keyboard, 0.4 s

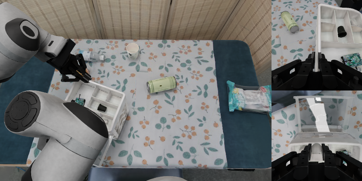R -178 600 129, 4 99 14, -94 -1 35, 22. L -202 613 314, 55 81 -22, -36 0 -93, 8. Camera 862, -1 92 39, 100 1 0

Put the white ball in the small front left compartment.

R> a1 f25 w30 x22 L> x7
